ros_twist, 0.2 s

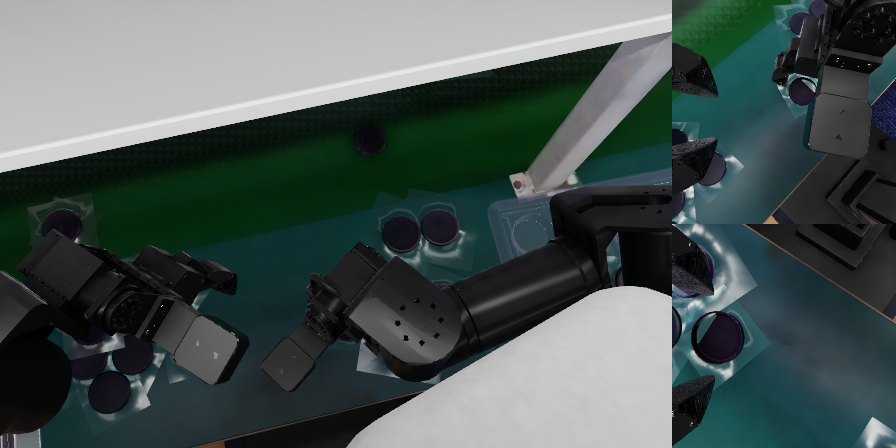R 268 24 37, -1 0 -100, 82 57 0, 79. L 300 181 194, 0 -26 -96, -70 69 -19, 40. Camera 158 66 888, 29 -7 -95, -23 -97 0

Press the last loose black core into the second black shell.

right_twist: {linear: {x: -0.001, y: 0.001, z: 0.090}, angular: {x: 0.00, y: -0.02, z: -0.02}}
right_gripper: {position: 0.039}
left_twist: {linear: {x: -0.004, y: -0.001, z: 0.052}, angular: {x: 0.00, y: 0.00, z: 0.00}}
left_gripper: {position: 0.039}
